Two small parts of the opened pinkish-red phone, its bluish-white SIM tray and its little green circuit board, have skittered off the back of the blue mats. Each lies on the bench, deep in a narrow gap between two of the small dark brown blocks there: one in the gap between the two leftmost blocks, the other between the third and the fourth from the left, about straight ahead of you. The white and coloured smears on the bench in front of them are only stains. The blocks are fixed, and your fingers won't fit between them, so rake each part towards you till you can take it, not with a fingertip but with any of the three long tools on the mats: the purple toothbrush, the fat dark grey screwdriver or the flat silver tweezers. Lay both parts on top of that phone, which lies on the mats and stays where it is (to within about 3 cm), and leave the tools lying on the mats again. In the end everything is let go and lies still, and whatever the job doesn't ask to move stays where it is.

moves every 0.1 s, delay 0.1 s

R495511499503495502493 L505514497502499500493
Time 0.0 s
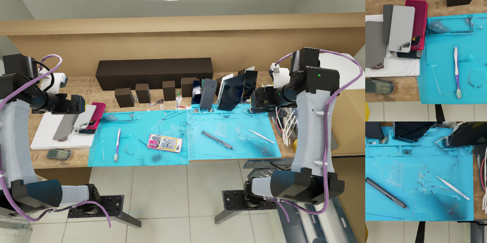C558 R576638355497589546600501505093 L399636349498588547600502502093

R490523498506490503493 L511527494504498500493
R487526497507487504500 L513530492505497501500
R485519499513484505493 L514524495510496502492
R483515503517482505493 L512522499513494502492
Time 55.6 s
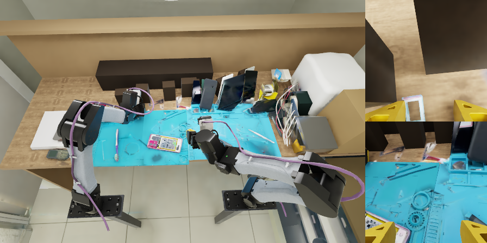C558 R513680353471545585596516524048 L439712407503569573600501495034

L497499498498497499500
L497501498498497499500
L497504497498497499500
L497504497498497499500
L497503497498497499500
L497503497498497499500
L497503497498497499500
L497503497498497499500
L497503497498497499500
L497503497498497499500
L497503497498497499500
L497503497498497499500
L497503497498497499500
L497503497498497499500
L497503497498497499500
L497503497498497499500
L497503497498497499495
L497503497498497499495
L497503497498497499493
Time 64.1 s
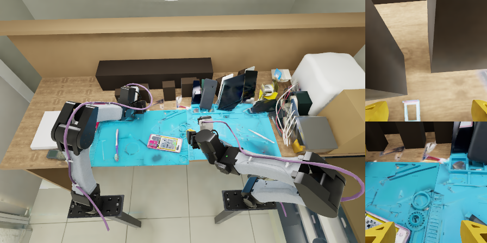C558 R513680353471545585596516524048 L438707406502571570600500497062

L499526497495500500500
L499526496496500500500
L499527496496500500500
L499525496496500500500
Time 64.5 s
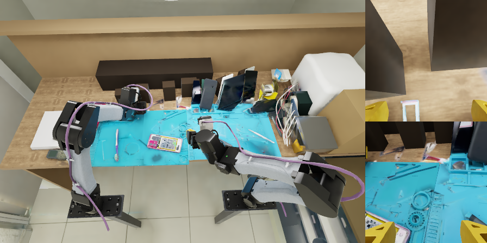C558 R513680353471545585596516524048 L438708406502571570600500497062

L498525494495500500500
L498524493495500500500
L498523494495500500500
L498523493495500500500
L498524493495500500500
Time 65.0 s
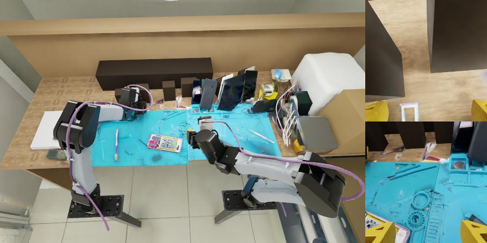C558 R513680353471545585596516524048 L438710406502572570600500497062

L498521494495500500500
L498514494496500500500
L499507496
L499507496
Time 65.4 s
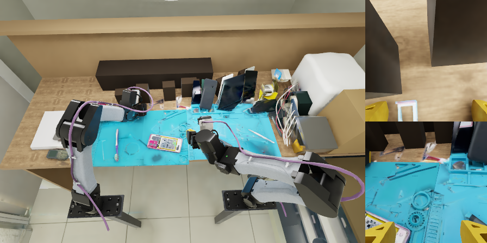C558 R513680353471545585596516524048 L438713406502573569600500497062

L499507496
L499507496
L499507496
L499506496
L499506495
L499506495
L499506496
L499506496
L499506496498500500495
L499506496498500500495
L500506496498500500493
L501506495498501500493
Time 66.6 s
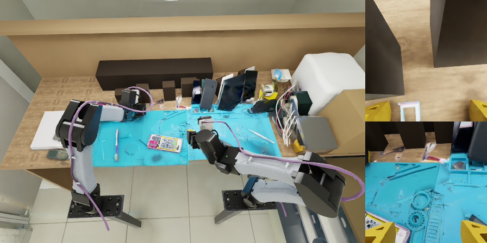C558 R513680353471545585596516524048 L437713406502572569600500497056

L502506495498501500493
L503506495498501500493
L503506495497501500493
L503506495497501500493
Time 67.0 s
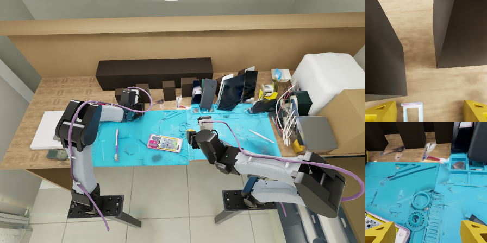C558 R513680353471545585596516524048 L437713406502572569600500497044

L502505495497500500493
L502504496498500500493
L501504496498500500493
L501504497498500500493
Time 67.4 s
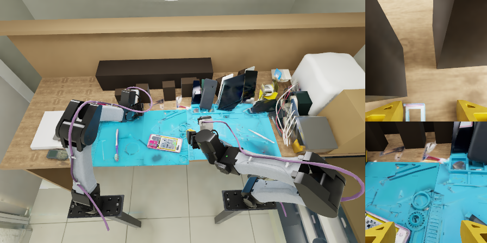C558 R513680353471545585596516524048 L437713406502572570600500497034

L501504496498500500493
L500504496498500500493
L500504496498500500493
L500504496498500500493
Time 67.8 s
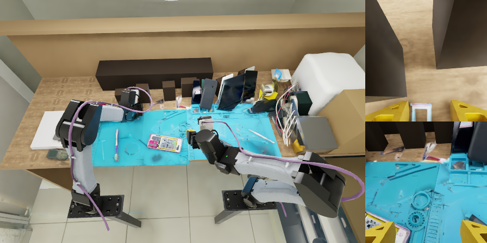C558 R513680353471545585596516524048 L437713407502572570600500497025

L500504496498500500493
L500504496498500500493
L500504496498500500493
L500504496497500500493
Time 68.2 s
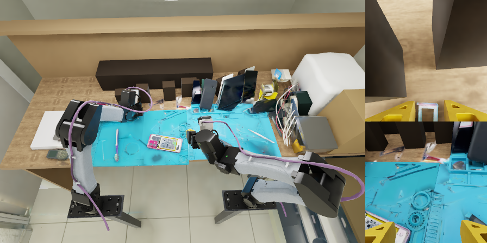C558 R513680353471545585596516524048 L437713407502572570600499497016

L500504496497500500493
L500504496497500500495
L500504496497500500495
L500504496497500500495
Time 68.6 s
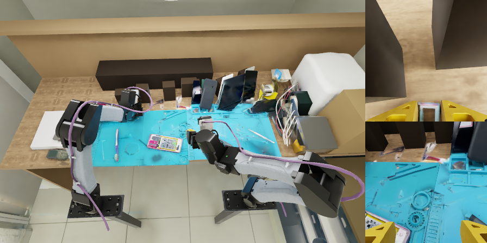C558 R513680353471545585596516524048 L437713407502572570600499497014

L500504496498500500506
L500504496
L500504496
L500504496
L500504496
L500504496
L500504496
L500504496
L500504496
L500504496
L500504496
L500504496
L500504496
L500499497
L500494498499500500500
L500485499501500499500
L500476499503500499500
L500457499507500498500
L500438500512500497500
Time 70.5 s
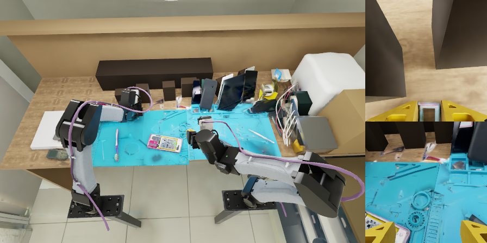C558 R513680353471545585596516524048 L437712406502571570600499498014

L502420498516500496500
L503426499514501497500
L506412511521500497500
L505418521523500497500
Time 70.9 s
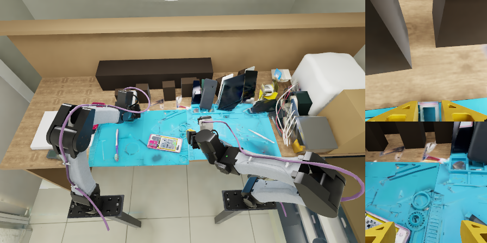C558 R513680353471545585596516524048 L436707399504574567600497497014

L505426522523499498500
L514424509522501498500
L513429509520500498500
L510429512521500498500
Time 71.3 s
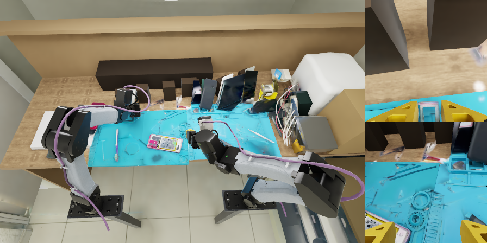C558 R513680353471545585596516524048 L440702396507574567600497494014

L503431522522498498500
L510427510521499498500
L509429510521498498500
L508429513522498498500
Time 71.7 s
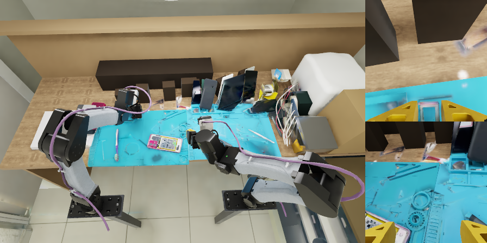C558 R513680353471545585596516524048 L443700393509574567600496492014

L511433509520498499500
L515440498517498500500
L521440490515499501500
L524439487515500500500
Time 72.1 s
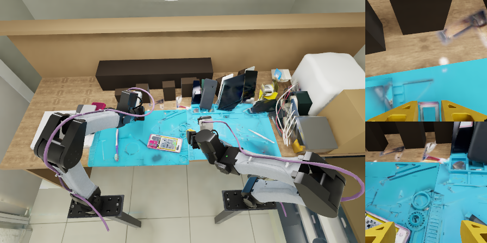C558 R513680353471545585596516524048 L448698386510575565599497488014

L522441488515499500500
L519445488514498500500
L521447487514498499500
L522448487513497499500
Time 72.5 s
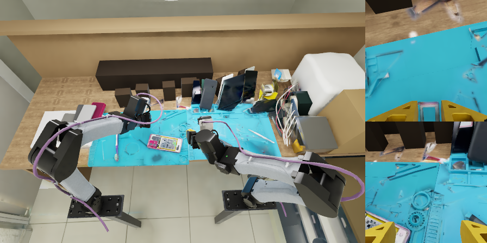C558 R513680353471545585596516524048 L457696374511579560598500482014

L521449487513497498500
L522452488514497497500
L523455488514497497500
L521457492515496496500
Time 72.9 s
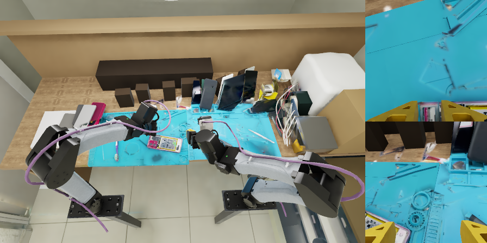C558 R513680353471545585596516524048 L465696362510582556598503478014

L520464494515496495500
L517468498516495494500
L516469502517495493500
L514464511518495492500
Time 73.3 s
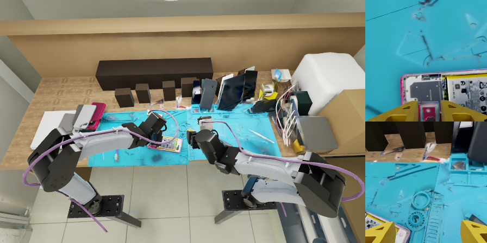C558 R513680353471545585596516524048 L468700353507584553597506477014

L514464515518494491500
L515464518519495491500
L517467517519495491500
L518467518519496490500
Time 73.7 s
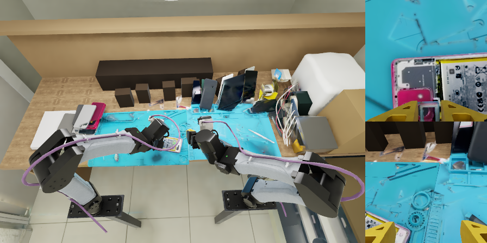C558 R513680353471545585596516524048 L469702350506584554597507478014

L518466521519496490500
L518467523518496490500
L519468523518496490500
L519469522518496490500
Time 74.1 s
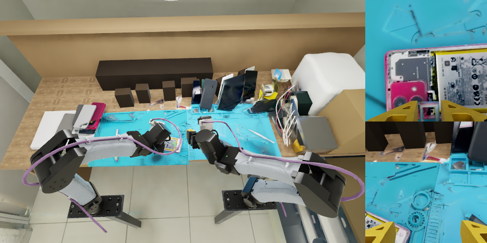C558 R513680353471545585596516524048 L470703349506584554597507479014

L518468522518497490500
L517465523518497490500
L517463525518497490500
L517462526518497490500
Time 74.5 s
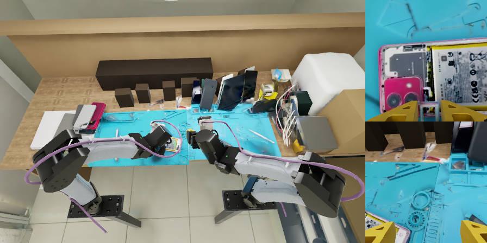C558 R513680353471545585596516524048 L470705348506584555597507479014

L516462526518497490500
L516462526518497490500
L516463526517497490500
L515465524516497490500
L514467520514498491500
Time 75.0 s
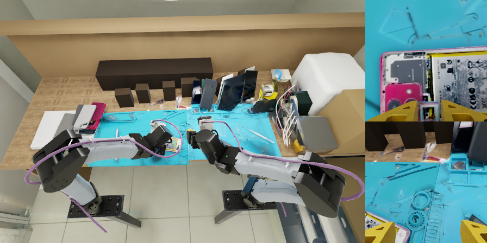C558 R513680353471545585596516524048 L471702350506580560598507481014

L513471517511499492500
L512477512508499493500
L509486508505500495500
L506493504502500497500
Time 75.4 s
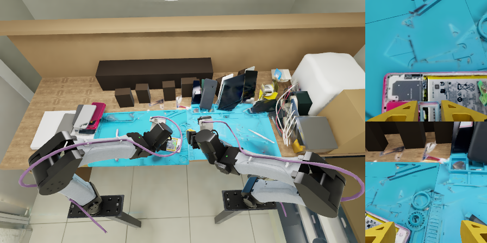C558 R513680353471545585596516524048 L474696354510574566598502483014

L503498501
hold
hold
hold
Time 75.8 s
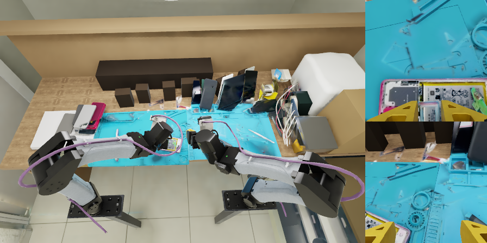C558 R513680353471545585596516524048 L474695354511573567598501483014

hold
L500516499
L501531500
L500532499
L496542495497501503500
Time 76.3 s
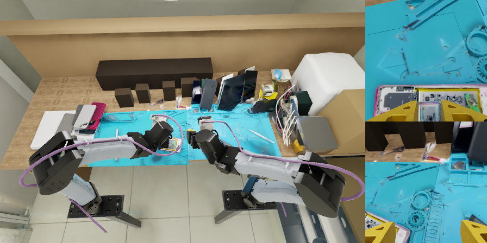C558 R513680353471545585596516524048 L476697356513571569598498483014

L493543494496501504500
L494538494497501503500
L494534494497500503500
L493527494497500503500
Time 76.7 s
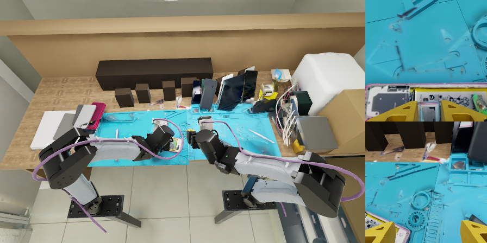C558 R513680353471545585596516524048 L477703356513571569598498483014

L493523494497500504500
L492522492496501504517
L491523492496501505516
L490524491495501505510
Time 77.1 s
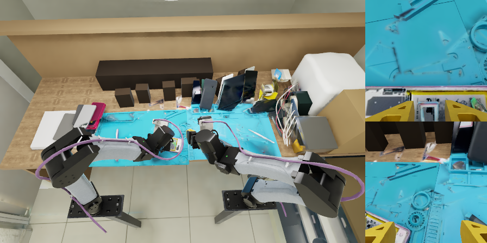C558 R513680353471545585596516524048 L477703356514570570598497483029

L490524491495500505500
L491521492495500505500
L495512495497500503500
L498504497
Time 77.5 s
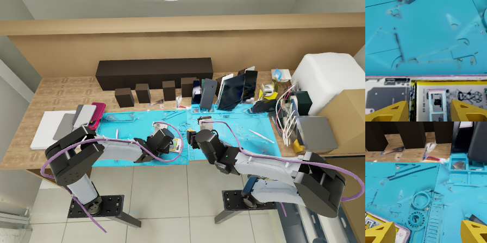C558 R513680353471545585596516524048 L475708355511573567598501483029

L499502498
L499482499503501496500
L500463499506500492500
L494445499509500489500
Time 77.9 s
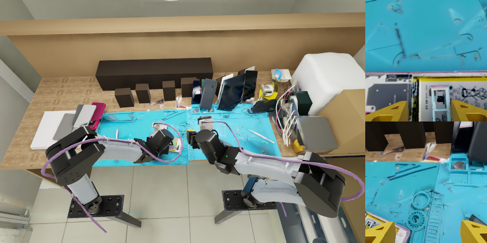C558 R513680353471545585596516524048 L474708354511573567598501483029

L490431501511500486500
L476445498507500491512
L464465495503501496512
L456480493499501501506
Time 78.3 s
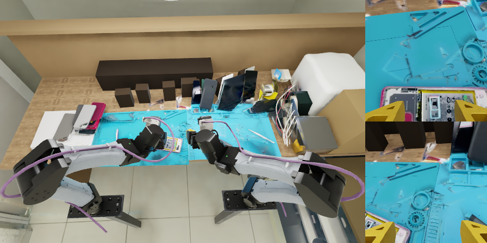C558 R513680353471545585596516524048 L467688354520563575598488484041

L455486490498503503510
L458483490498504502510
L462483490499504502505
L474488491498505502500
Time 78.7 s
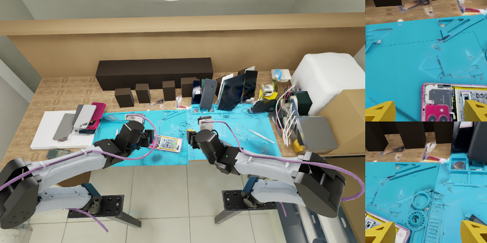C558 R513680353471545585596516524048 L454683354519562576598488486050

L479492491498505502510
L481494491497505502510
L480493491498504501505
L484491492499504501500
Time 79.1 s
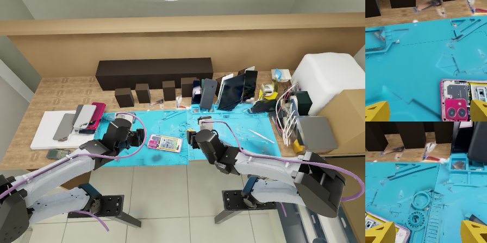C558 R513680353471545585596516524048 L446681353518564575598489485059

L488493493499504501500
L490495494499504501500
L491494494500504500500
L491493495500503500500
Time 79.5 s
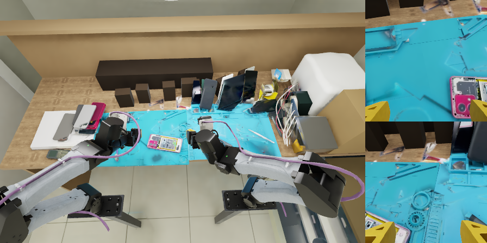C558 R513680353471545585596516524048 L443680352519565574598490484059

L492492495501503500500
L492492495501503500500
L495493496501503499500
L497494496501503499500
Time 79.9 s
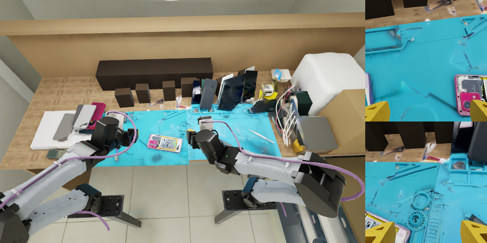C558 R513680353471545585596516524048 L441679352519565574598490484059

L500495496
L500495497
L500495497
L500494497
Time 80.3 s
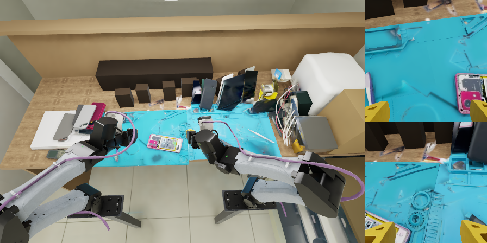C558 R513680353471545585596516524048 L441679351520565574598489483059

L500495498
L499497499
hold
hold
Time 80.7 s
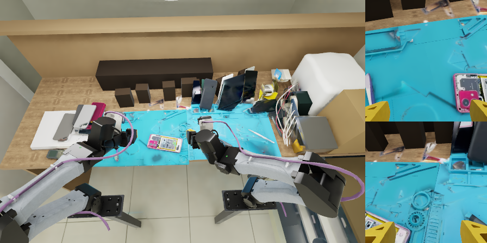C558 R513680353471545585596516524048 L440678351521564574598489482059

hold
hold
hold
hold
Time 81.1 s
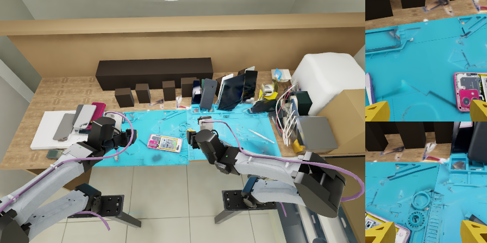C558 R513680353471545585596516524048 L440678350521564574598489482059

hold
hold
hold
hold
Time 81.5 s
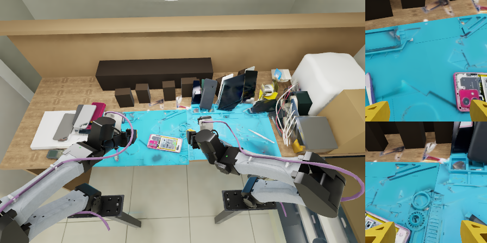C558 R513680353471545585596516524048 L440678350521564574598489482059

hold
hold
hold
hold
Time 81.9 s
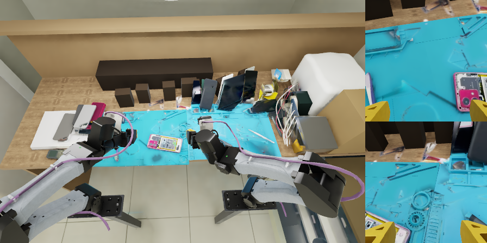C558 R513680353471545585596516524048 L440678350521564574598489482059

done
